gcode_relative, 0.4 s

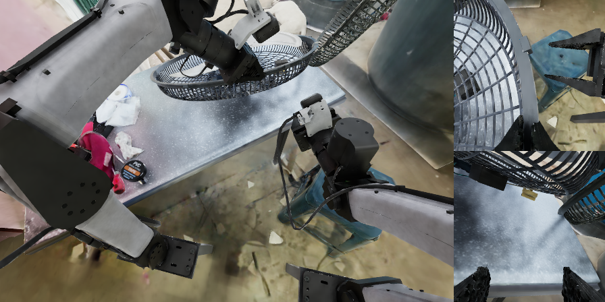R 396 -97 127, 91 32 -26, 40 -83 38, 53. L 397 29 242, 25 -67 -70, -88 -46 13, 7. Camera 57 -2 557, 42 18 -89, 20 -97 -10

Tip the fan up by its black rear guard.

T1 G91 G1 X5.8 Y6.3 Z-3.0 A-0.1 B-1.3 C0.9 S51.9
T2 G91 G1 X2.1 Y-2.0 Z-1.6 A0.3 B1.4 C-0.5 S0.0
